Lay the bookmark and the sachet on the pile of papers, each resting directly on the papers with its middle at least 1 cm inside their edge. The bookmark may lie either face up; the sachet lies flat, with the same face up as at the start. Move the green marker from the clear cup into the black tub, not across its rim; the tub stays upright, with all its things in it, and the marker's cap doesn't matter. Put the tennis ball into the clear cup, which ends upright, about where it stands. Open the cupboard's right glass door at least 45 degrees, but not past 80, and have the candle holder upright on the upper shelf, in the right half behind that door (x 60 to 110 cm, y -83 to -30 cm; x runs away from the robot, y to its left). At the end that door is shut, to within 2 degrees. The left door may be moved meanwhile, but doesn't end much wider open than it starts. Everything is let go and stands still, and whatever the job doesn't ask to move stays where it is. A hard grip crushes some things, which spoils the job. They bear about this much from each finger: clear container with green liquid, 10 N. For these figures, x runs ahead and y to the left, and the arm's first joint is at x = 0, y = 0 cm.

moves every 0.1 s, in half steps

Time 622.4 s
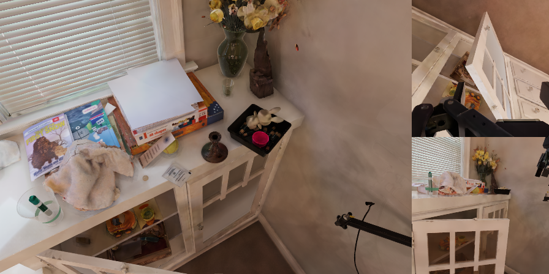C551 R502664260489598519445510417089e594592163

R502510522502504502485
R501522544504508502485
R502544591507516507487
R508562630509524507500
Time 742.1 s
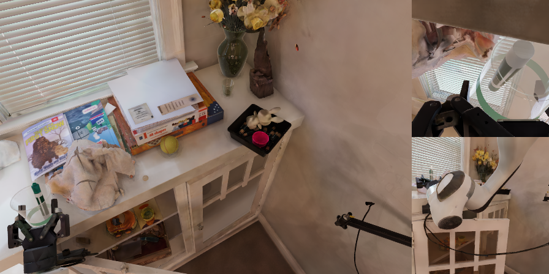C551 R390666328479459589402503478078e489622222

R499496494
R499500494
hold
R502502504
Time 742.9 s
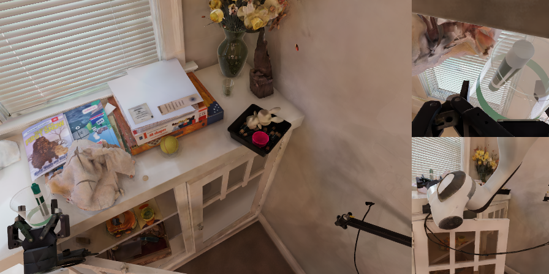C551 R390665327479458588403503478078e489621222

R496500498
hold
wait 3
R498500500502498500500
R498502500504496500500
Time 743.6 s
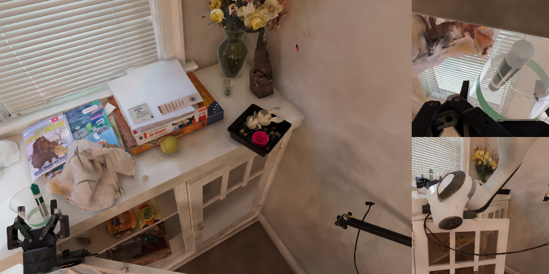C551 R390665327478458588403503478078e489621222

R496502500506492501500
R498506500506490501500
R502508500508488501500
R506512503508488503500
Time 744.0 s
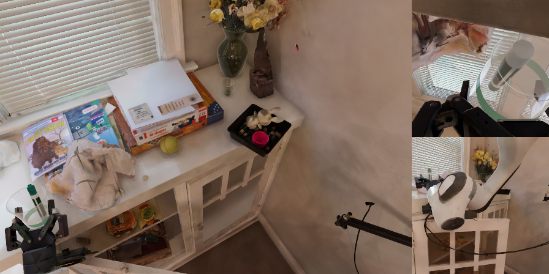C551 R389665326474456586404505474078e489621223

R506512503508488503500e504506517
R504512500508488503500e504506521
R504514500508488505500
R506514501508488505500
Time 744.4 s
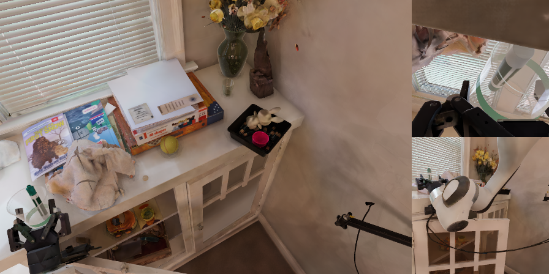C551 R389665326470453583405507470078e490621225

R504516500508488505500
R502518498506488505500
R502518500506488505500e504514523
R502518502506490505500e503516526
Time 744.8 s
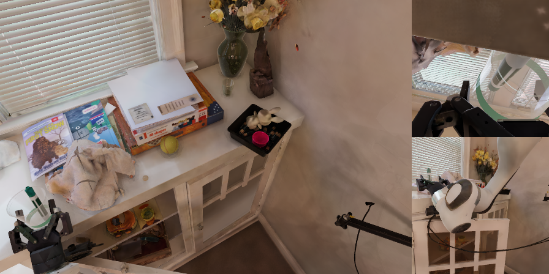C551 R389666325467450580406508466078e490621225

R504518504505492507500
R503520506505492507500
R502522504505492507500
R500522502507492507500
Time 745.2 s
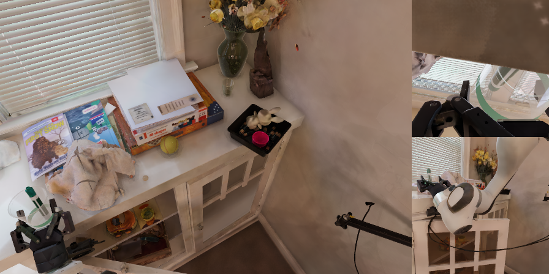C551 R389666326465448578407508463078e491622228

R500522504507492507500
R497520506507492507500e496530520
R497520508505492507500e496528522
R499518510505494507500
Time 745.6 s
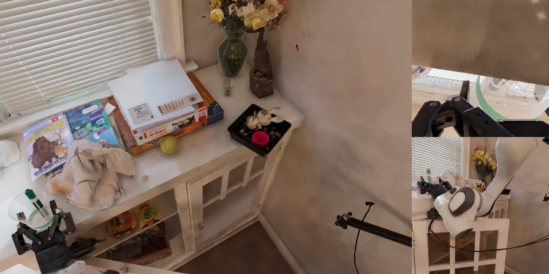C551 R389667325463445574408509461078e491624229

R499518512503496506500
R497518510503496506500
R495518510503496506500
R495518510503496506500
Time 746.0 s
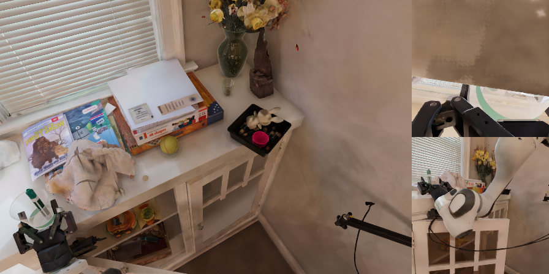C551 R389668325463443573409509460078e491625230

R495518510503496506500
R495518511503496506500
R497518512501496506500
R497518510501496506500
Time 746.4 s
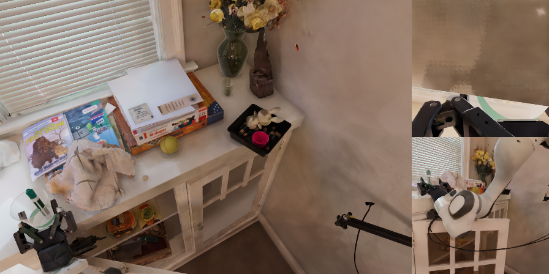C551 R388668326463442573409509460078e490627231

R497516510501496506500
R497514508501496506500
R497514508502496504500
R499514508502496504500
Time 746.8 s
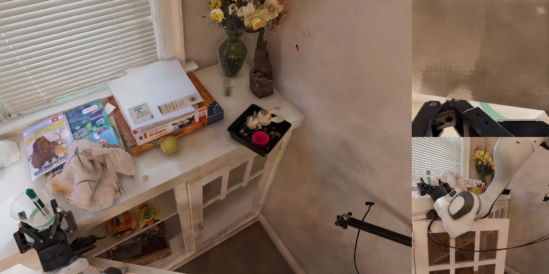C551 R388668326463442573409508460078e490627231

R499514508
R499510506
R498504502
hold
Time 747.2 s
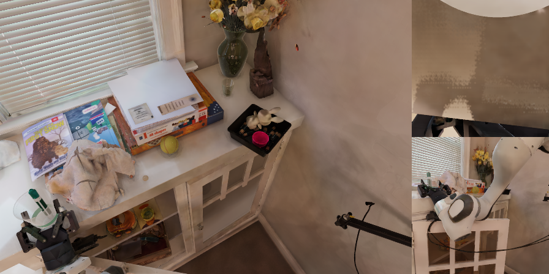C551 R388671327463441572409507459078e490630232

R498496498
R500496498
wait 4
R500502498
hold
R500504496
R500506496
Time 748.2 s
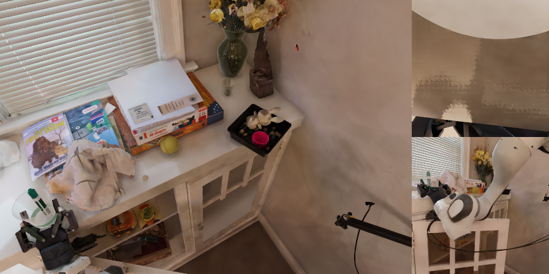C551 R388670327463441571409507459078e489630232

R502506496
R502506498
R504506498
R504506498
R504506496
R504506496
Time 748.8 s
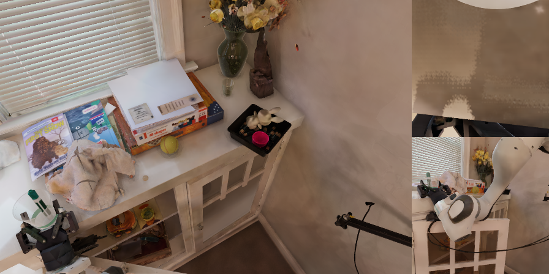C551 R388671327462441571409507458078e489630232

R504504496
R504504496
R504504498
R504504498
R504504498
R504504498
R502504498
R502504498
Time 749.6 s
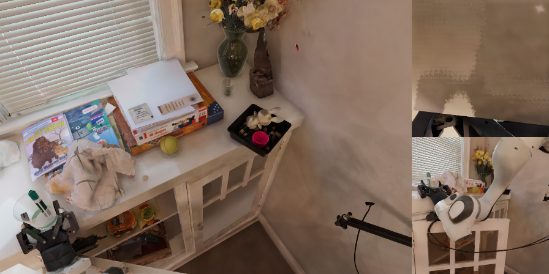C551 R388671326463441571409507458078e489630232

R502504498
R502504500
R502504500
R500504500
R500504500
R500504500
R500504500498500500509
R500504500498500500509
R500504500498500500508
R500504500
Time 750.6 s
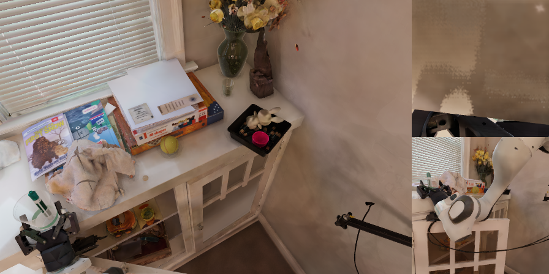C551 R388671326463441571409507458087e489630232

R500504500
R500504500
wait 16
R505498489
R511492475496500500500
R518486464492500499500
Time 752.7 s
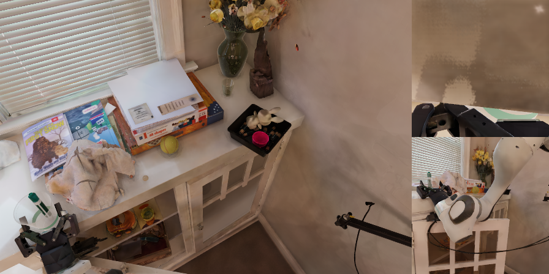C551 R389672324462442572410507458087e489628231

R523480458490500499500
R524472462482504498500
R526462469478506498500
R525448471470510497500
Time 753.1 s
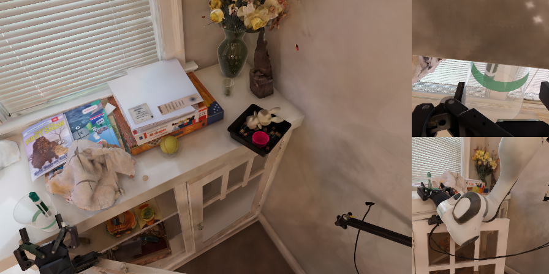C551 R390674318461449576410505458087e491622228

R525436471466514494500e565396491
R525430471463518492500e571392492
R527426473461520492500
R526426481459522489500
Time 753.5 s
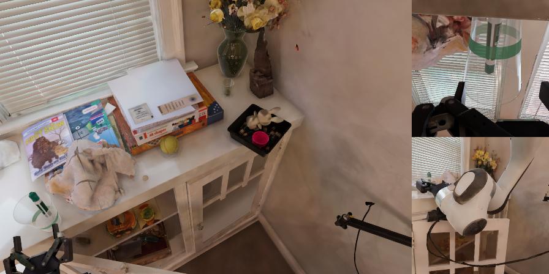C551 R392671312465467588407500463087e498610225

R524428486459524489500
R521428490459524487500
R519430494459526487500
R516432500457522487500
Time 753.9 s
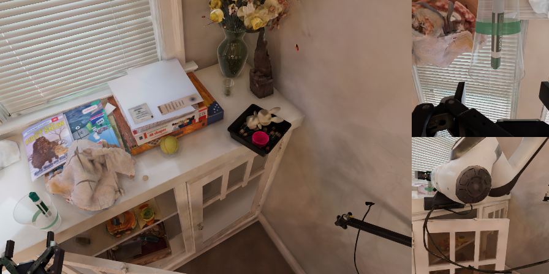C551 R395667306475491596403498474087e505600221

R513430507455520487500
R506426521453512487460
R501422532453508485460
R495420546453498487460
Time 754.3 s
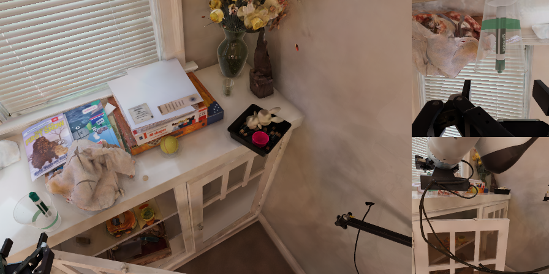C551 R396662303482522596402500482070e513593220

R492418555455492487460
R491420561455488489462
R491420563455486489472
R489432561461482490482
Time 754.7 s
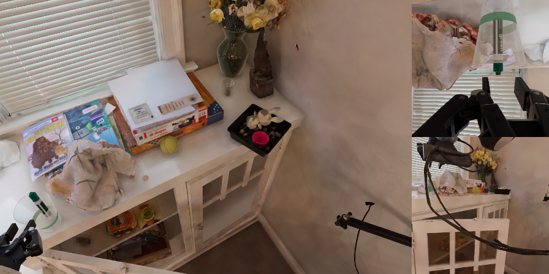C551 R396655307478548585403500475031e519590222

R486444559467480490491
R486464557475478491500
R488480553479478492500
R489488549485482494500
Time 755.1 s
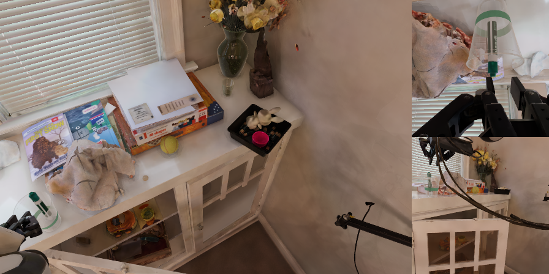C551 R394654310472562573407499464027e522589225

R489492547490484495500
R487488543496490498500
R489482541
R492476539
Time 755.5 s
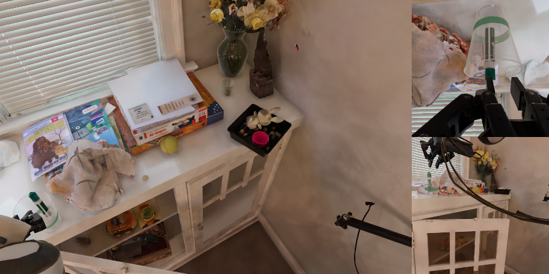C551 R394656311469565569409499459027e523590227

R492472539
R494470540
R496470540
R496474538
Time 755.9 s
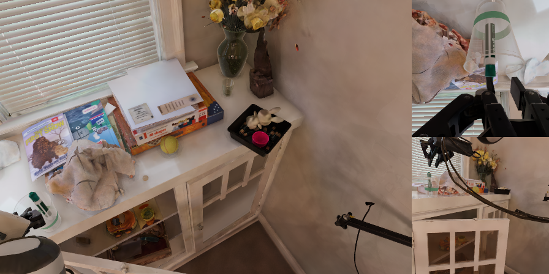C551 R393654313468565569409500458027e522590228

R497480528
R496490514
R498496502
R498500496
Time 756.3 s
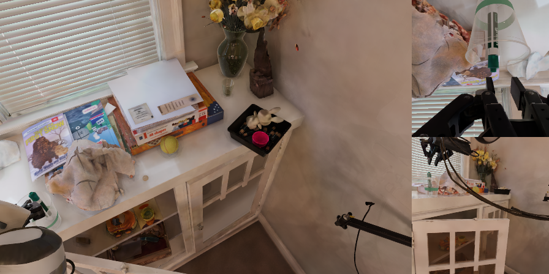C551 R392652316467564569409499458027e522591230

R503500494
R506500497
R506500499
R506498499
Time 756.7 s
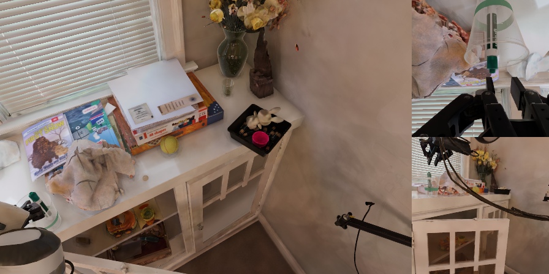C551 R392653316468564569409499459027e522591230

R504498498
R504498498
R502498498
R502498498
R496508514500504500500
R489518529500508500500
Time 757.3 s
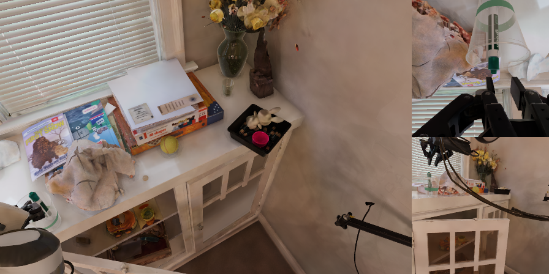C551 R393653316469565570409500460027e521592230

R481530544500510500500
R470542557500512502500
R466544555500510502500
R466540551502508504500
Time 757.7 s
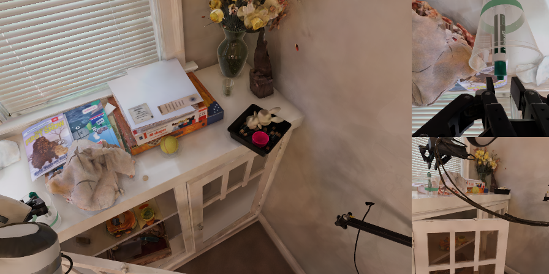C551 R392657321473566570407501463027e518595233

R469532543504504504500
R474526539504502504500
R478520536506502505500
R480516532506502505500
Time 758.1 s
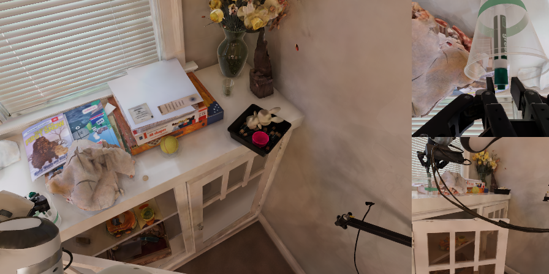C551 R390662326474566570406501465027e515600236

R483512528506502503500
R483512526
R486508521
R488506519
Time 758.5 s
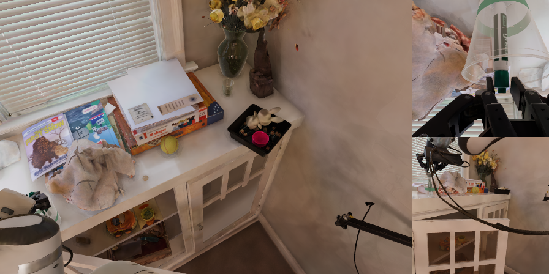C551 R388663328474566570406501465027e513602237

R490504515
R491502513
R493502513
R493502513
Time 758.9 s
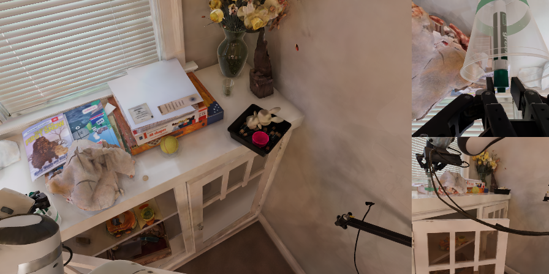C551 R388663328474566571406501465027e513602237

R495504511
R495504508
R496502504
hold
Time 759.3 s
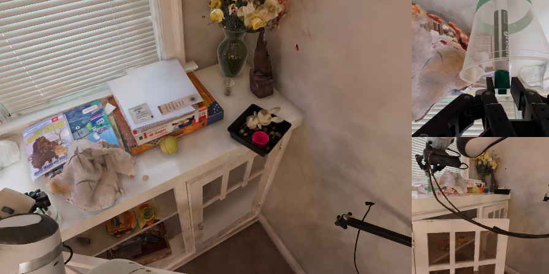C551 R387664330474564572406501466027e512603238

hold
hold
hold
hold
hold
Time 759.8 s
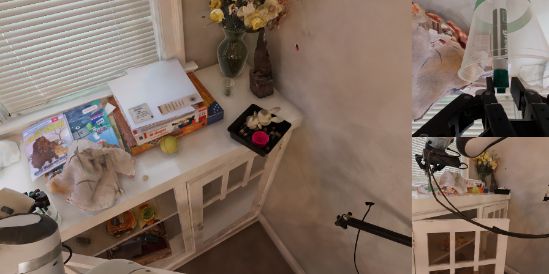C551 R387664330474564572406501466027e512604238

R500500498500498502473
R500500498500498502473
R500500498500498502476
R502500498498498500482
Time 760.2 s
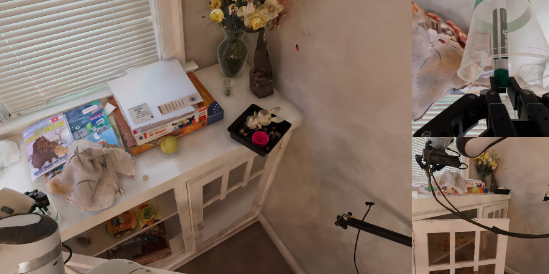C551 R387663330474564572406500466019e512604238

R502500498498498500482
R502500498498498500482
hold
R504502498
R504502498
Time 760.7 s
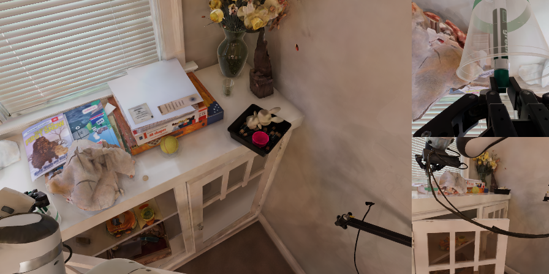C551 R387663330473564572406500465019e512604238

R504502498
R502500496
R502500496
R502500496
R502500496
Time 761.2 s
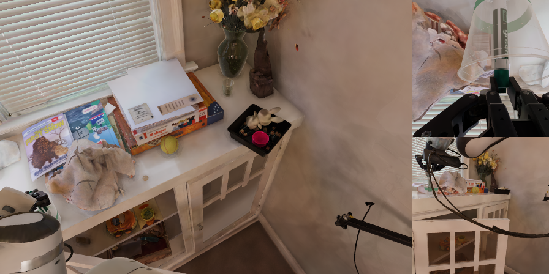C551 R387664330473564572406500465018e512604238

R502500496
R502500496
hold
hold
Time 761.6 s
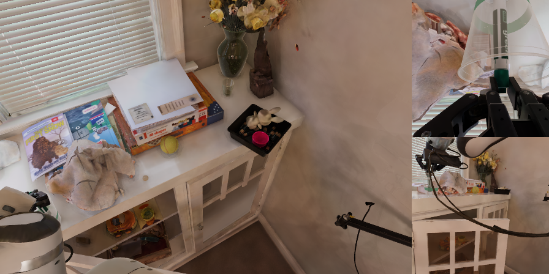C551 R387664330473565571406500465018e512603238

hold
hold
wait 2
R500474500
R500450500
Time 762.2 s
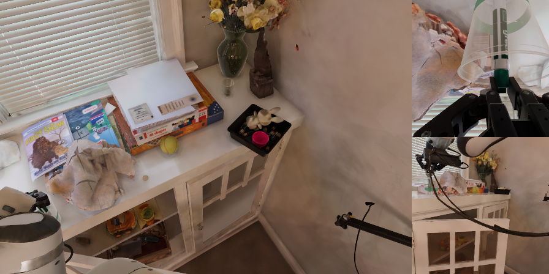C551 R387663329473565571407500464018e513603238

R500408502
R502374504
R503354506
R501348506
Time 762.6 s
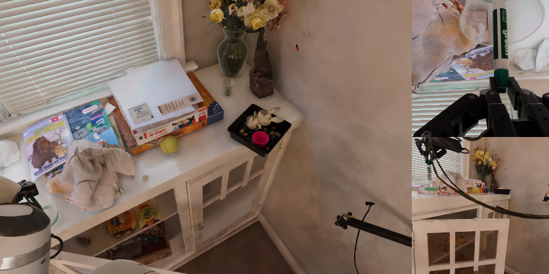C551 R387646328472565571407499464018e515600236

R511356511500504496490
R520364516501502492490
R571412536496498479490
R617454555492492467490
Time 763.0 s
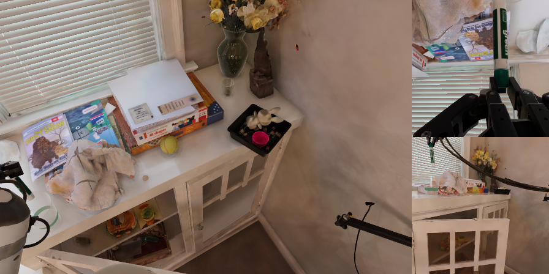C551 R393627330474567570408504462018e518596234

R659488570489488457490
R683506574487486452490
R694514567486486448490
R695514557486486448490
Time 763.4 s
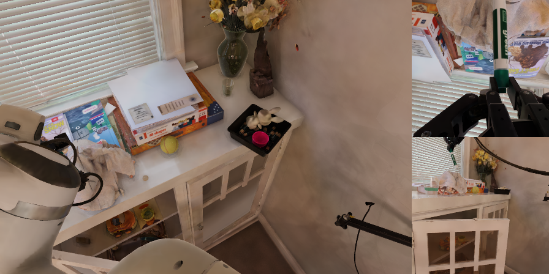C551 R418627342486576563414522454018e527592235

R692514551486484448490
R690512549485482450490
R689514553485480452490
R689516557485478454490
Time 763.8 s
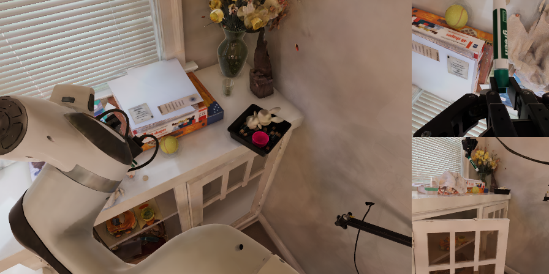C551 R443629350498582557426537445018e535588234

R687518561485476456490
R686520565482476458490
R684522568482474460490
R681524570482472464490
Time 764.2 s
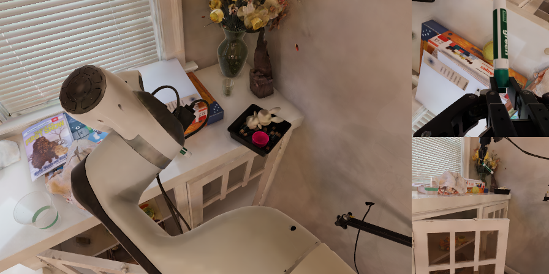C551 R474634361510586550446547430018e542586235

R677526574479470468490
R677528576479468470490
R672530579477466471490
R666534584475464473490
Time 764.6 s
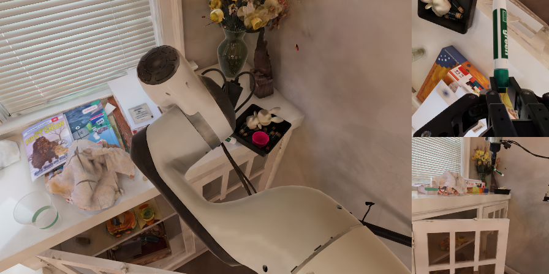C551 R503639371517589542468546417018e548587238

R661538592475464475490
R658538600474464477490
R641552608476468479490
R624564614476470481490
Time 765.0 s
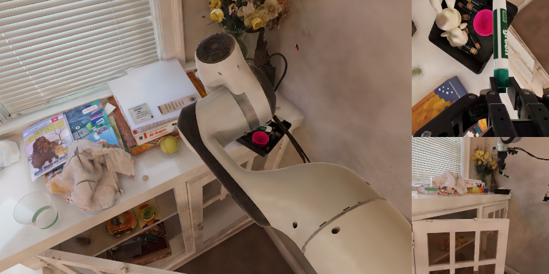C551 R525644381522591535488538408018e552591245

R584584616482476484490
R554596617488482485490
R523592601493488487490
R507578587497494488490
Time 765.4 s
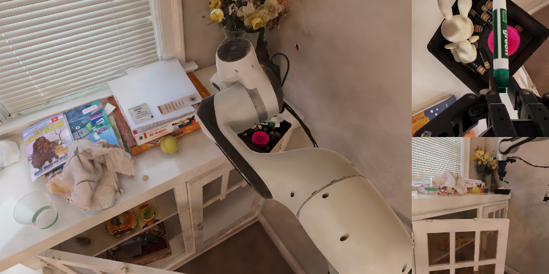C551 R536658393523593529502530405018e554603258

R501544563501498490490
R501516542503502492490
R507496529503504494490
R512488521503506492490
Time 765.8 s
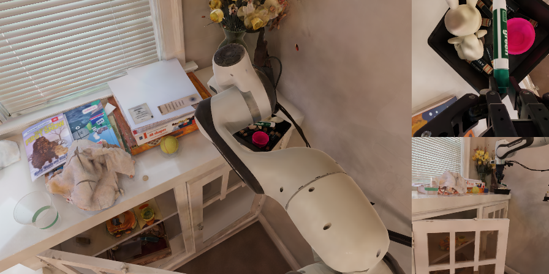C551 R535664399523593529505529404018e552611264

R514490518503506492490
R512496517503504492490
R508498519503504494490
R506494517504504498490
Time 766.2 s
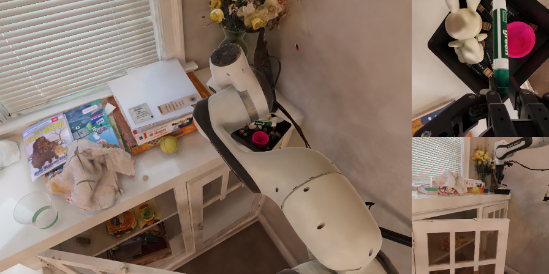C551 R536665399526592528505528404018e551612265

R506486515
R505482509
R504484502
R502490498
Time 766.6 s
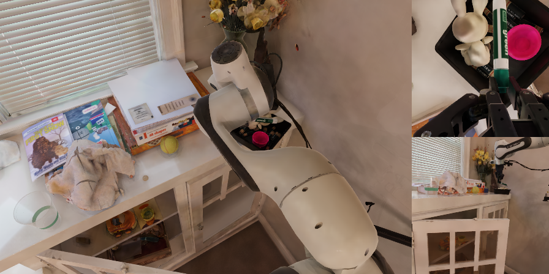C551 R536663402526592530504530405018e551614266

R498498496
R498502496
R498502496
R498502496
R498502496
R498502496
R498502496
R498502496
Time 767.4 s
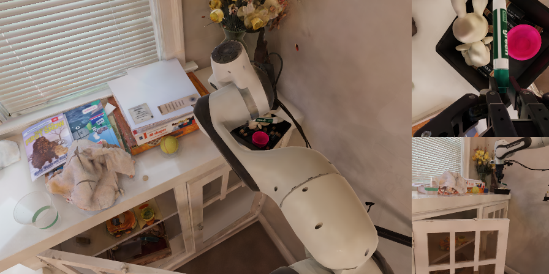C551 R536663401526592530504530405018e551614266

R498502496
hold
hold
R500496498
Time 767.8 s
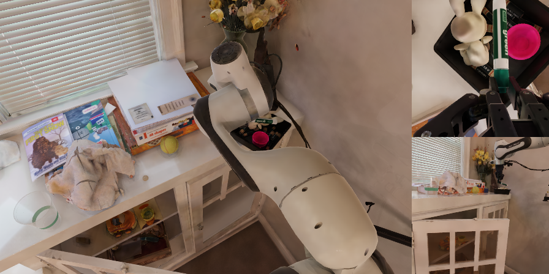C551 R536664401526592529504530405018e551614266

R500496498
R500496498
hold
hold
hold
